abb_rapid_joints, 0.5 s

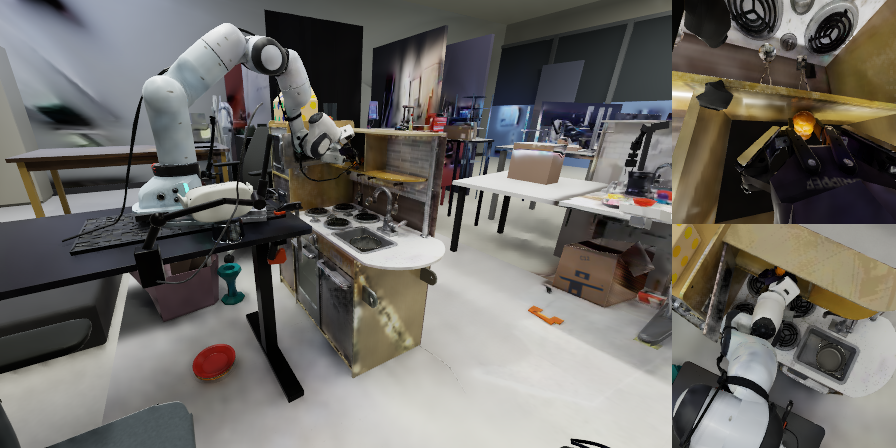R joints -5 51 15 -106 -9 206 -10, 780 145 266, 75 25 -62, -31 95 1, 36. Camera -20 -1099 480, 45 82 -34, 88 -48 0
MoveAbsJ [-5.3,50.6,15.0,-105.9,-8.8,206.2,-9.8], vmax, fine, tool0;
g_MoveTo 35.6;

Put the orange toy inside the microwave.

MoveAbsJ [-5.0,50.5,14.6,-105.6,-8.7,205.7,-9.8], vmax, fine, tool0;
g_MoveTo 0.0;
